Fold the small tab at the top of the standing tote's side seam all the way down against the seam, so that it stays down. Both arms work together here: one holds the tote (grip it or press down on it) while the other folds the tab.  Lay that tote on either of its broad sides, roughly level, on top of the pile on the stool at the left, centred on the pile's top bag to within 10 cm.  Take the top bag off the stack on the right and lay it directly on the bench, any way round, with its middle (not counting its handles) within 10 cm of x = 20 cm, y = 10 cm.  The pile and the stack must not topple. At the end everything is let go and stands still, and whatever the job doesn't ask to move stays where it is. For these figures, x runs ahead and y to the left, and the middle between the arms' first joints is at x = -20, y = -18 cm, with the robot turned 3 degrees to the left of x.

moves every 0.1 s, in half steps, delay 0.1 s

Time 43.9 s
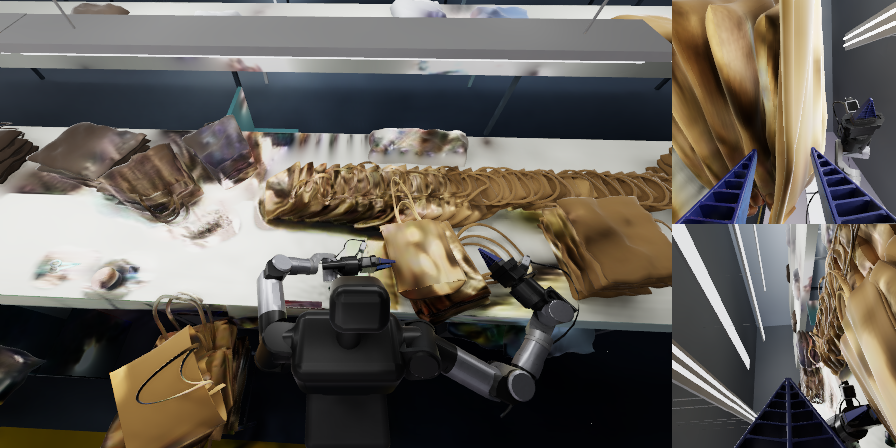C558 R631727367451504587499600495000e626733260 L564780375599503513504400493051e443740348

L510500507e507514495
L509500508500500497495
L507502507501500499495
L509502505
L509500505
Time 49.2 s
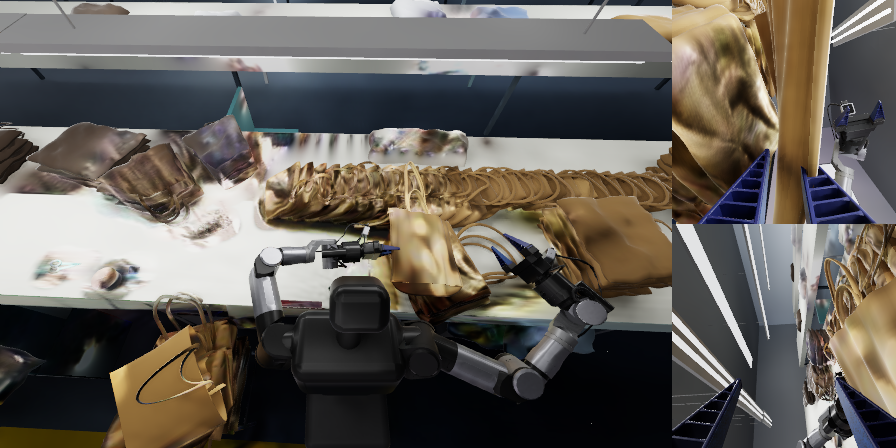C558 R635702362451503587499600496082e629723263 L564753378599501511502401488028e437726350

hold
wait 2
L493502502499498499490e491506498
L469508505497494495490e473518492
L435524509492490491490e445534480
L404544511489486488490e423548469
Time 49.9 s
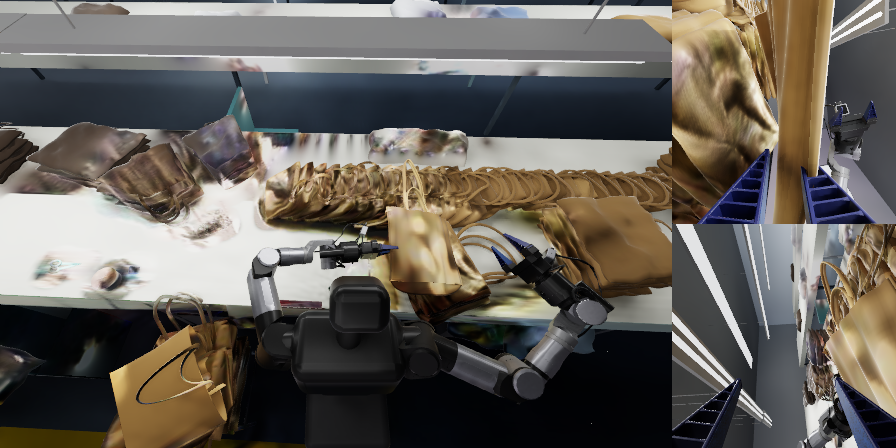C558 R635702362451503587499600496082e629723263 L560752379599497513499401488028e433728348

L380550508489480485490e405554453
L361556502486474485490e394554435
L345560493488470486490e389548417
L337560481489466488490e391536403
L337558469490462493490e401520392
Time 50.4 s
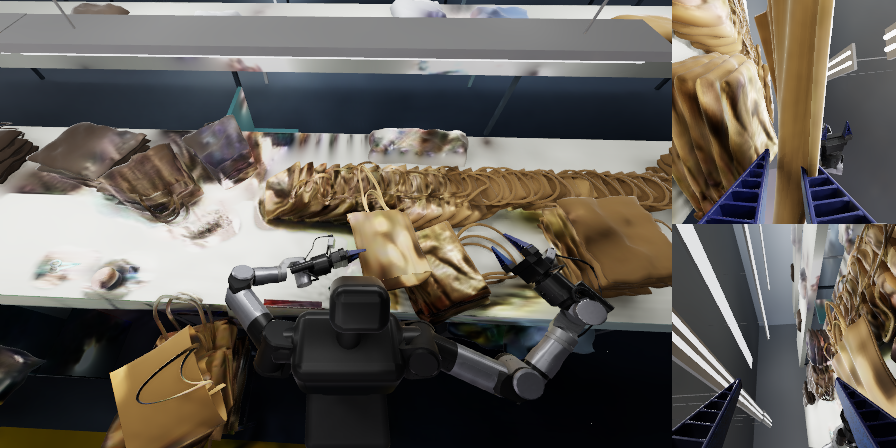C558 R635702362451503587499600496082e629723263 L526763381593486535489401492028e409738333

L343554459490462499490e412504389
L356546451490462502490e426488391
L371538449493464505490e442476403
L391530448493470507490e457468416
L415524454492476509490e468466431
